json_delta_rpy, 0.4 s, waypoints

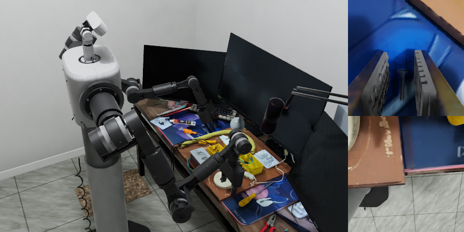R 471 -416 97, -2 0 -100, 2 -100 0, 80. L 662 102 23, 32 -31 -89, -68 -73 0, 17. Camera -205 -1456 1307, 31 77 -56, 93 -37 0

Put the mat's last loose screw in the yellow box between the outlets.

{"right": {"position": {"x": 0.2, "y": 0.0, "z": 0.0}}, "left": {"position": {"x": 3.4, "y": -1.7, "z": -5.1}, "rotation": {"roll": 0.0, "pitch": 0.1, "yaw": -0.1}, "grip": 0.20}}
